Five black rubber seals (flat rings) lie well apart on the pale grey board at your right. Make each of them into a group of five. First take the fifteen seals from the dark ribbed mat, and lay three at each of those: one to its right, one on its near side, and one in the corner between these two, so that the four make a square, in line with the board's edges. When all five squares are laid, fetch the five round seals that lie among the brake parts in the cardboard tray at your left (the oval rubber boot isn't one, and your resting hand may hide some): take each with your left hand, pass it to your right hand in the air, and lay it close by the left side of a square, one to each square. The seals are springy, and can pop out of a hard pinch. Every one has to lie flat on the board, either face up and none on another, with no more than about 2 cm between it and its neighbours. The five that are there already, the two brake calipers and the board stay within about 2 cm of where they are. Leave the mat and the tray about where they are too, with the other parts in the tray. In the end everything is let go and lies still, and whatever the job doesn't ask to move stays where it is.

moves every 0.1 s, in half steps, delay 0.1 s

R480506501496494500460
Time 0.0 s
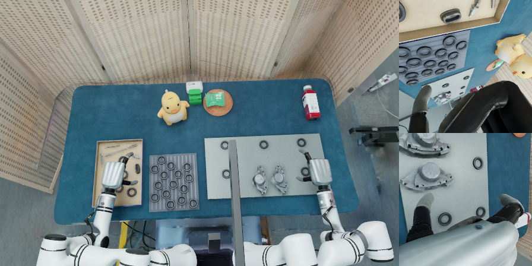C569 R611795327470583546503453588105e635726250 L433793323560568542484458589102e397726245

R462512504494486502460
R428524506488476501475
R405534509484470499491
R383538509482466501500
R375540511480468501500
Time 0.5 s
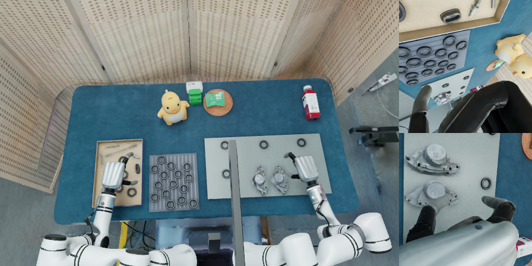C569 R592801329461587529485463592054e632726257 L433793323560568542484458589102e397726245

R369544511478472501500
R369544511478476501500
R369542511480482501500
R367540510480486501500
R367540508478490503500
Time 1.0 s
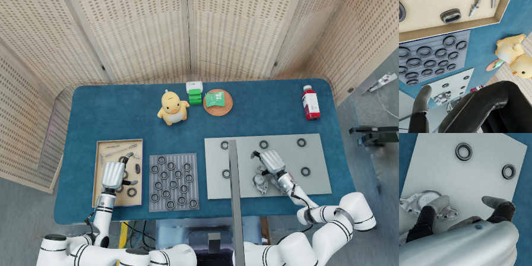C569 R560813332459591505467480592054e624730273 L433793323560568542484458589102e397726245

R367540508478494503500
R371538507478498503500
R376536505480502503500
R399530506484506503500
R418524503486506505500
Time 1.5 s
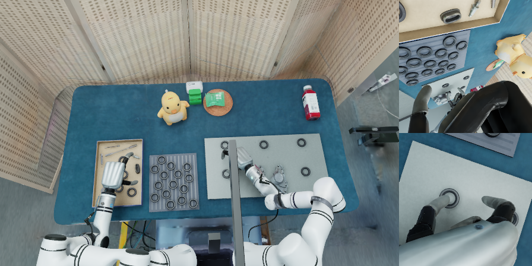C569 R530823334458590489467496594054e609738285 L433793323560568542484458589102e397726245

R446516503490504503500
R462510502494504502500
R482506501
R492502500
hold
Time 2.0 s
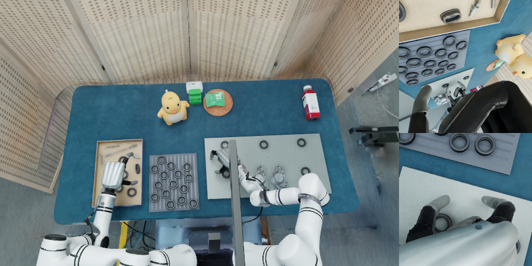C569 R522825335457589486469500595054e600741290 L433793323560568542484458589102e397726245

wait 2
R476492501502488496500
R454484501504476492500
R410490503511454487500
R382502505513438481500
R378514499513438483500
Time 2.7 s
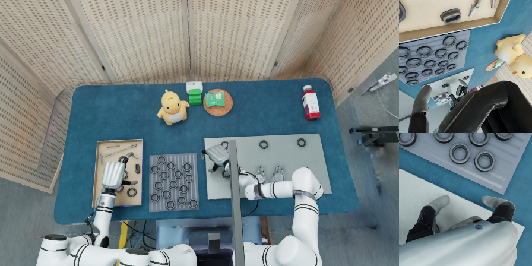C569 R505824336470594481443499582054e592739294 L433793323560568542484458589102e397726245

R394522496511446485500
R434530494507464488500
R464528498507480490500
R488518499502492494500
R494504498
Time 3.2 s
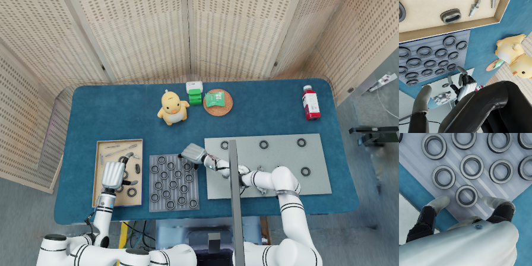C569 R490829336483597480423500564054e578742296 L433793323560568542484458589102e397726245

hold
hold
hold
R500514498
R500526498
R500524498
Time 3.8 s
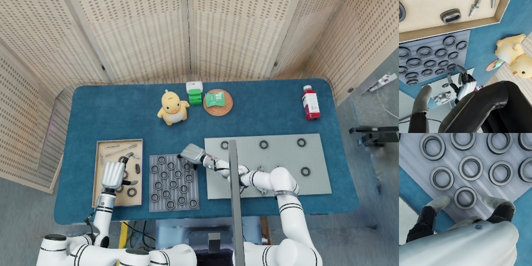C569 R489832335483596479423500564054e577743296 L433793323560568542484458589102e397726245

R502518500
R502510500502498500495
R500506498502498500495
R500504500502500500490
R500504500500500500493
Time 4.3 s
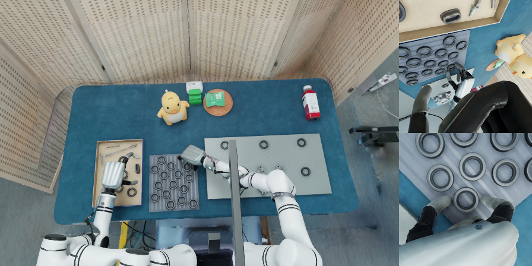C569 R489834335484597480422500563044e575746294 L433793323560568542484458589102e397726245

R500502500500500500494
R500502500
R500494498
R500486500
R500458502
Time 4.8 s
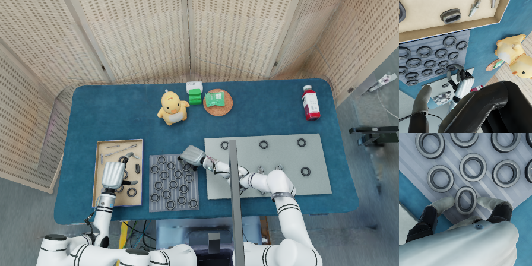C569 R489834335484597481422500563037e575745295 L433793323560568542484458589102e397726245

R502436502
R500452502496504502500e509454521
R500484502e497478510
hold
hold
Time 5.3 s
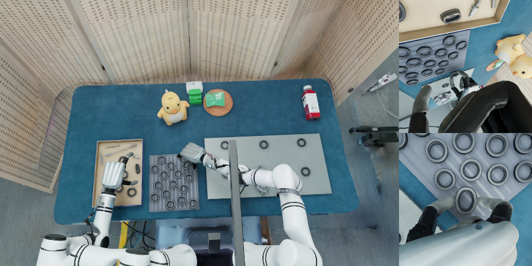C569 R489825335484597480423500563037e579738298 L433793323560568542484458589102e397726245

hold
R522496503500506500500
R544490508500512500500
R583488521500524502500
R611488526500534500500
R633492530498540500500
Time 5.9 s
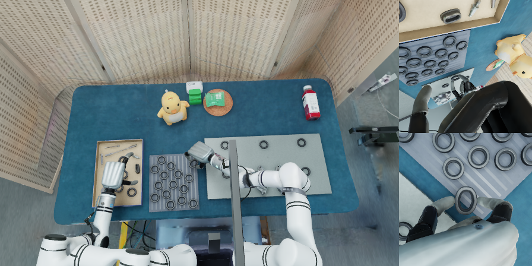C569 R504823338481597483433500574037e587734297 L433793323560568542484458589102e397726245

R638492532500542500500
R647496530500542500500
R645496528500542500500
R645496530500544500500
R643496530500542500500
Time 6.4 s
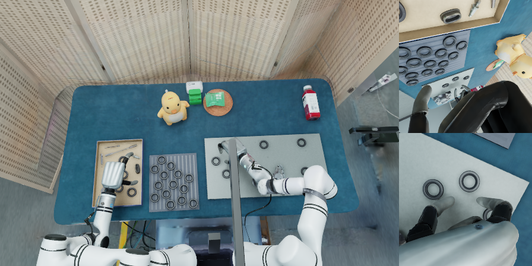C569 R536822344476597490461500592037e604729293 L433793323560568542484458589102e397726245

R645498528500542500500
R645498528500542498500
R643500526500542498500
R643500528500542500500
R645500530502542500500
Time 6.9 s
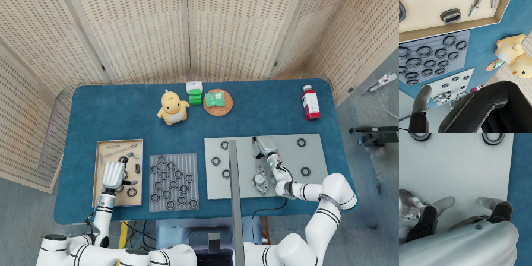C569 R572822351474597499497501600037e615727285 L433793323560568542484458589102e397726245

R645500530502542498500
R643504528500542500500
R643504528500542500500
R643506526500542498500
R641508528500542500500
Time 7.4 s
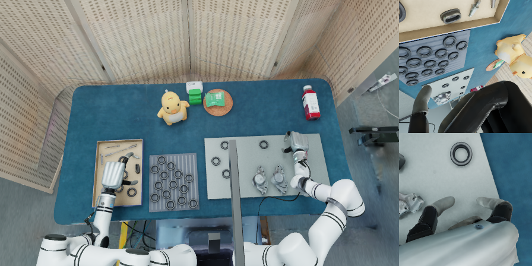C569 R613823360477597510538500593036e620728280 L433793323560568542484458589102e397726245

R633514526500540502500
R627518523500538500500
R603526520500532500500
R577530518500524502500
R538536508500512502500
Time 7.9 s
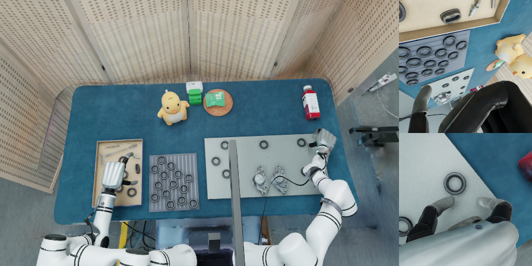C569 R643828366481597517564500576036e617734281 L433793323560568542484458589102e397726245

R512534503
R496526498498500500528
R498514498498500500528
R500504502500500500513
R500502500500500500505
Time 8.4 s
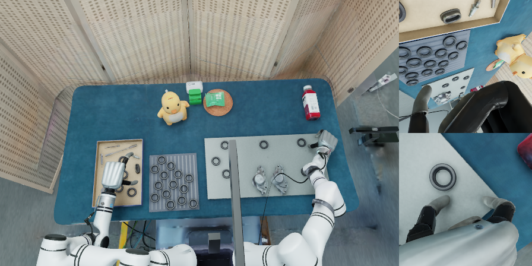C569 R644832366481597517566500575054e613740281 L433793323560568542484458589102e397726245

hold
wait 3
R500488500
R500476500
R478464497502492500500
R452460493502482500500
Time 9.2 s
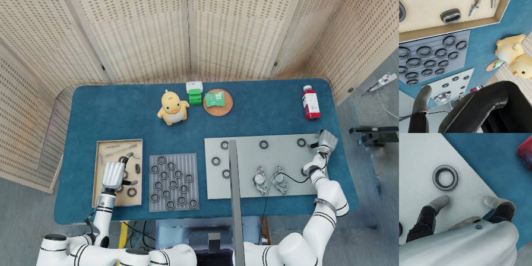C569 R642829365480597517564500577055e615736281 L433793323560568542484458589102e397726245

R411468483500468500500
R385472475500458498500
R367482472500452500500
R365486472500452500500
R363492470500450498500
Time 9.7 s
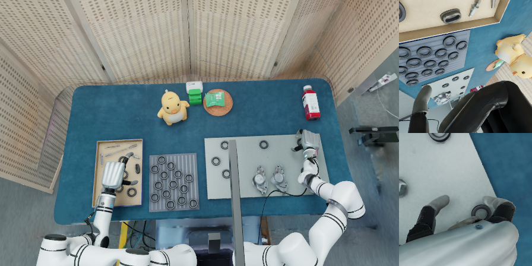C569 R615823360476597509536501593055e621727279 L433793323560568542484458589102e397726245

R361494472502450500500
R361494472502450500500
R357498472500450500500
R355502470498450500500
R355504470500450500500
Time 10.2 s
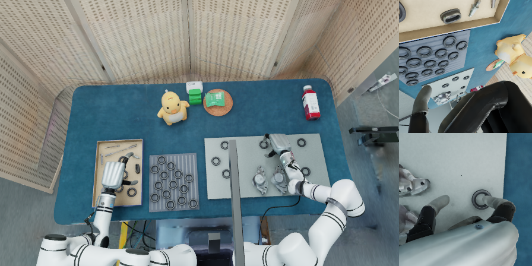C569 R575822352474597497488500599055e618727282 L433793323560568542484458589102e397726245

R355506472500450500500
R355508470500448500500
R359508474500450500500
R363512474500452498500e440516539
R385514477502460498500
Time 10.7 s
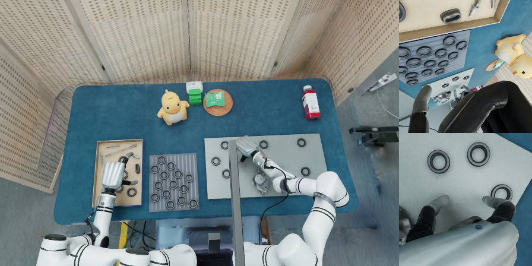C569 R542824346477596487450500587056e610730288 L433793323560568542484458589102e397726245

R407516481502466498500
R443520487500478498500
R464520492502486498500
R486514497500494498500
R496504500
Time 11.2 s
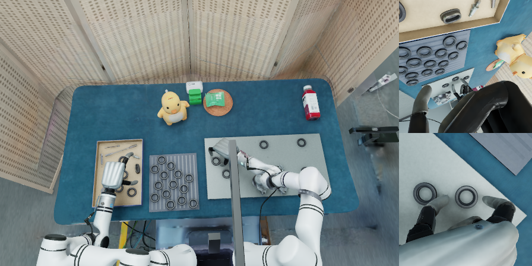C569 R524828342481597482432500574056e599735293 L433793323560568542484458589102e397726245

hold
hold
hold
R502512500
R502524500
R498524498
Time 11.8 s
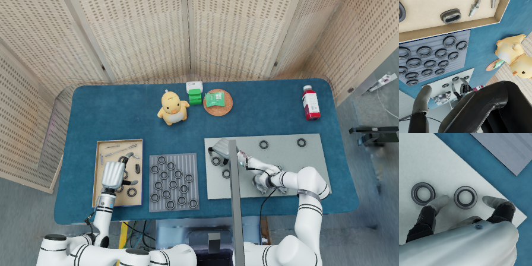C569 R524830342481597482432500574056e598736293 L433793323560568542484458589102e397726245

R500518498
R500510500502500500488
R498506498500500500488
R498504498500500502489
R500504500500500500493
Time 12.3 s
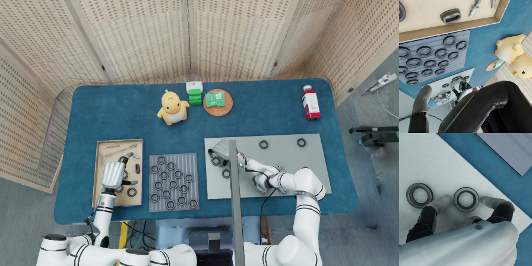C569 R524833342481597483432500574044e597738293 L433793323560568542484458589102e397726245

R500504498500500500494
hold
R500494498
R498486498
R500458502
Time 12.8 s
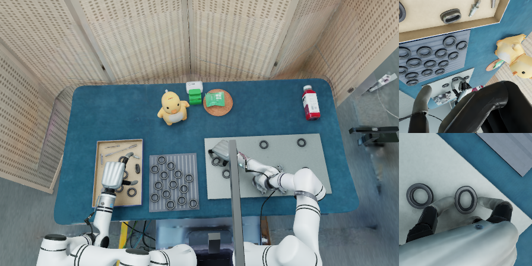C569 R524832342481597483432500573037e597737293 L433793323560568542484458589102e397726245

R500436502
R500454504
R500484502
hold
hold
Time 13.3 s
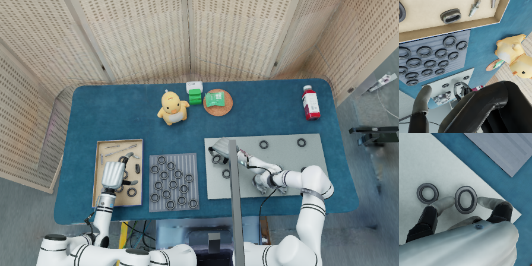C569 R524824342481597483432500574037e601732294 L433793323560568542484458589102e397726245

hold
R519500511500502500500
R539502522500506500500
R562520536502508498500
R566534538502510498500
R543542520502504496500
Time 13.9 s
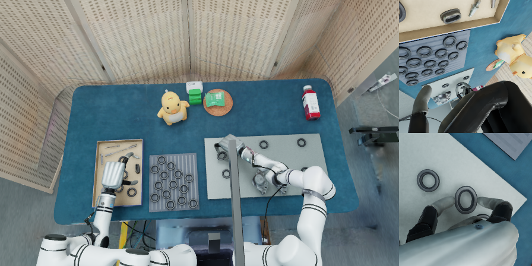C569 R535827348480597483437500578037e601733293 L433793323560568542484458589102e397726245

R514538505
R498524498500498500527
R498510500502500500527
R496502500502500500513
R498502500500500502505
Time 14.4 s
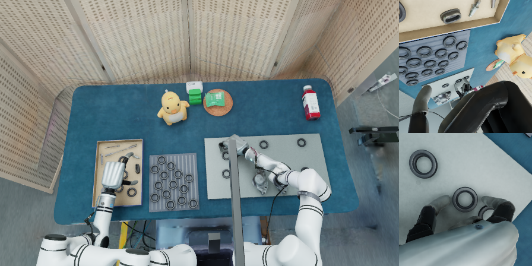C569 R537832349481597484437500578054e600737292 L433793323560568542484458589102e397726245

hold
hold
R496500498
hold
hold
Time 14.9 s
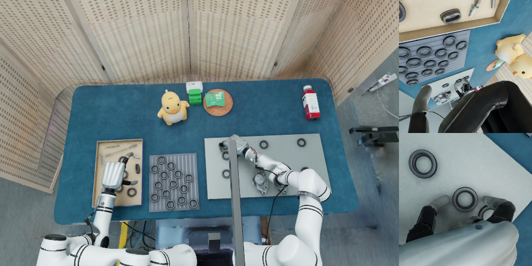C569 R537833349480597484437500578055e600737292 L433793323560568542484458589102e397726245

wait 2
R500488500
R500476500
R488464495500504500500
R475460485
R442466465498510502500
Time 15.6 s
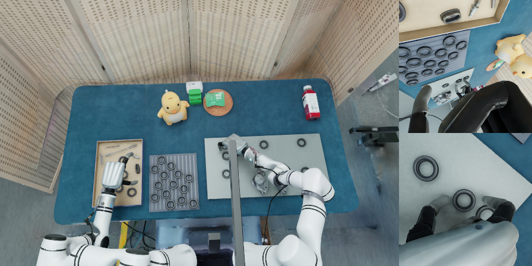C569 R533826347481597485437499578055e601734293 L433793323560568542484458589102e397726245

R454482469496510502500
R429486450492514506500
R405490441498514502500
R380496423494516506500
R388508426496516502500
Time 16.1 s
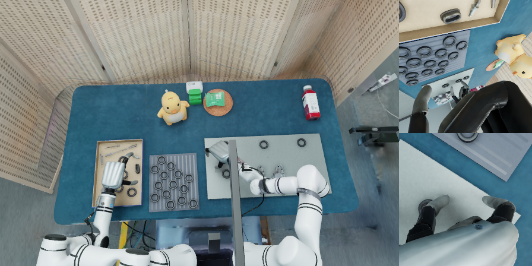C569 R513823335479597487446499584055e593735295 L433793323560568542484458589102e397726245

R394514430498514500500
R411518443498512502500
R428522454500508502500
R459524476
R475522483500502500500
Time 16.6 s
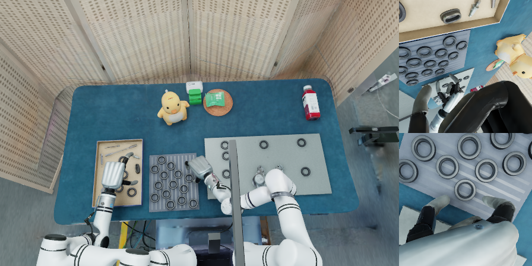C569 R493828322477597488454500589055e574745295 L433793323560568542484458589102e397726245

R492512498
R496504498
hold
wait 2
R500510500
R500522500
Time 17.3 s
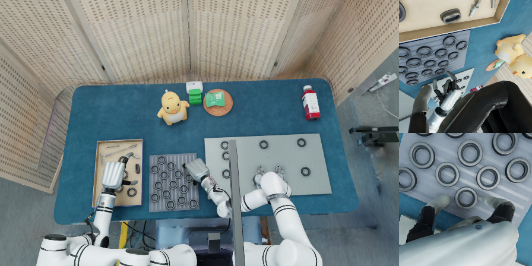C569 R492830322477597489455499589055e571748293 L433793323560568542484458589102e397726245

R502524498
R502518498
R500510498500500500489
R500508498500500500489
R502506498500500500489e488492503
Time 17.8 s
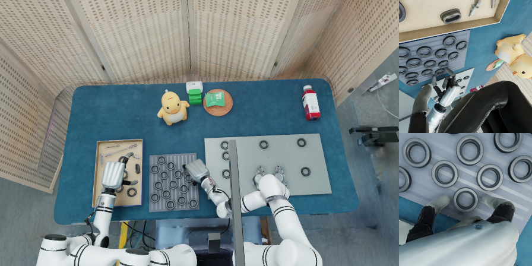C569 R492834322477597489455499589050e570750292 L433793323560568542484458589102e397726245

R502506500500500498493e488490505
R502502502500500498494
hold
R502494500
R502486500
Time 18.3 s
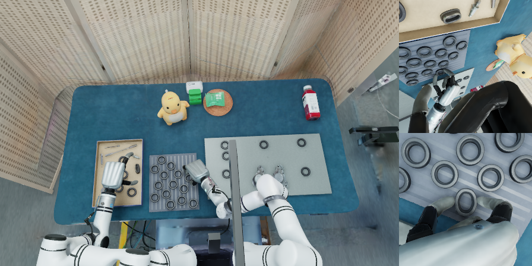C569 R492834321477596488455500589037e569748293 L433793323560568542484458589102e397726245

R502458504
R502434504
R500454506e499464520
R502486504e494482508
hold
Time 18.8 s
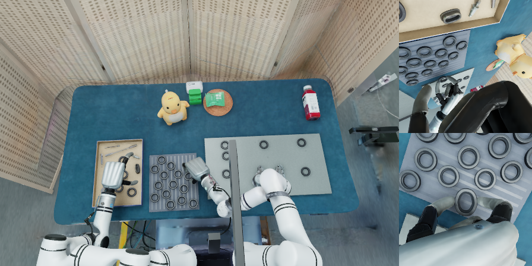C569 R492825321476596488455500589037e570742296 L433793323560568542484458589102e397726245

hold
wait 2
R520492507500504498500
R539482512500508498500
R581480527502518500500
R608484532502524500500
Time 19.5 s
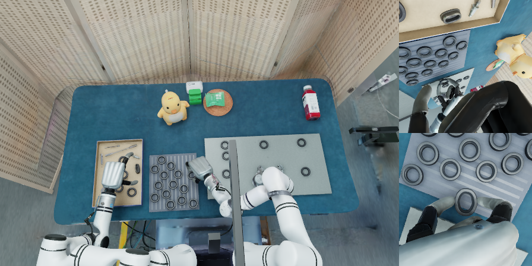C569 R500822323476596490460500592037e575740297 L433793323560568542484458589102e397726245

R632488540500528498500
R636488542500530500500
R642490544500532500500
R642492540500532498500
R642494542500532498500
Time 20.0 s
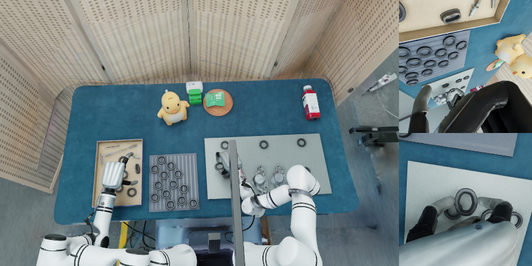C569 R534819334474597496487500599037e595735295 L433793323560568542484458589102e397726245

R642496540500530500500
R642498540500530498500
R642498540500530498500
R640500540500530498500
R642502538500530498500
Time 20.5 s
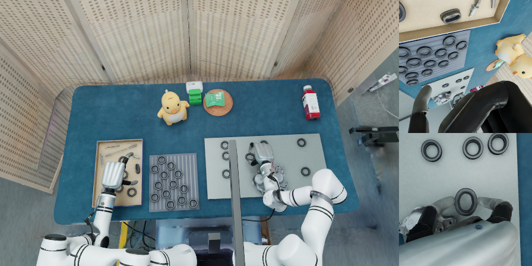C569 R570818345474597504514500599037e610728289 L433793323560568542484458589102e397726245

R640504538500532500500
R642504540500532498500
R640506540500530498500
R640508540500530500500
R640512538498530500500
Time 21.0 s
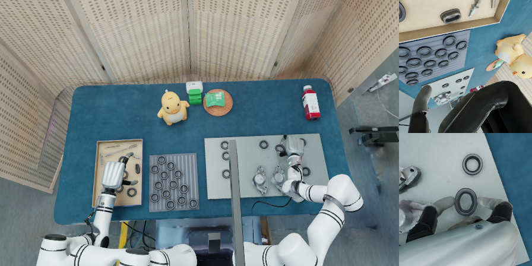C569 R602819354476597510538500592037e618724283 L433793323560568542484458589102e397726245

R638512538498530500500
R632518538500530500500
R626526535500530500500
R597540526500522502500
R573544520500516502500
